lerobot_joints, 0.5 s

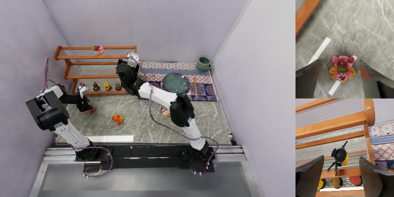R joints 52 129 113 4 51 25, 471 114 255, 99 3 -13, -1 -96 -29, 69. L joints 32 109 70 -57 50 87, 321 381 62, 36 -68 -64, -82 -55 13, 75. Camera -122 8 859, 52 -2 -86, -2 -100 2
{"right_j1.pos": 52.4, "right_j2.pos": 129.1, "right_j3.pos": 113.1, "right_j4.pos": 4.4, "right_j5.pos": 50.6, "right_j6.pos": 25.4, "right_grip.pos": 78, "left_j1.pos": 31.7, "left_j2.pos": 108.6, "left_j3.pos": 69.8, "left_j4.pos": -56.7, "left_j5.pos": 50.1, "left_j6.pos": 86.9, "left_grip.pos": 85}

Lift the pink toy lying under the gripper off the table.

{"right_j1.pos": 52.4, "right_j2.pos": 129.1, "right_j3.pos": 113.1, "right_j4.pos": 4.6, "right_j5.pos": 50.6, "right_j6.pos": 25.4, "right_grip.pos": 78, "left_j1.pos": 31.3, "left_j2.pos": 110.3, "left_j3.pos": 65.2, "left_j4.pos": -50.4, "left_j5.pos": 50.0, "left_j6.pos": 85.8, "left_grip.pos": 86}
